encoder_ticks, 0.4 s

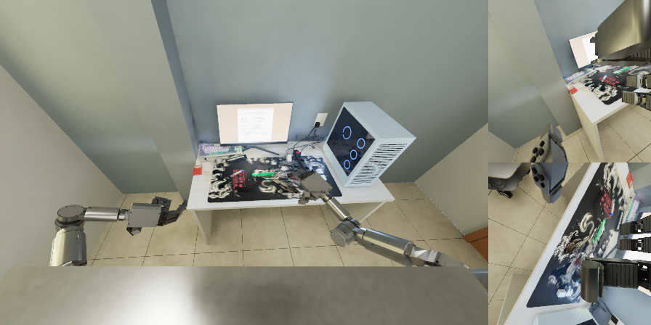R joints -81 77 -137 47 25 48 165, 559 -303 213, 23 15 -96, -97 3 -23, 123, tips -60 -29 152, -103 -169 146, -78 -189 142, -6 -90 64. L joints -90 -75 -126 74 -70 -109 4, 444 380 255, 81 32 -49, 33 -94 -6, 129, tips -62 47 147, -95 192 126, -74 219 119, -11 105 32. Torso joints 289. Base. Camera 57 -1 947, 69 -1 -72, 0 -100 1
1123,2928,490,2586,2332,2593,3925,123,-60,-29,152,-103,-169,146,-78,-189,142,-6,-90,64,1029,1199,618,2889,1251,810,2092,129,-62,47,147,-95,192,126,-74,219,119,-11,105,32,289,0,0,2048

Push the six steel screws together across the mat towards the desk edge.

1123,2928,490,2586,2332,2593,3925,123,-60,-28,152,-103,-170,146,-78,-189,142,-6,-90,64,1029,1199,618,2889,1251,810,2092,129,-62,47,147,-95,192,126,-74,219,119,-11,105,32,289,18,9,2047
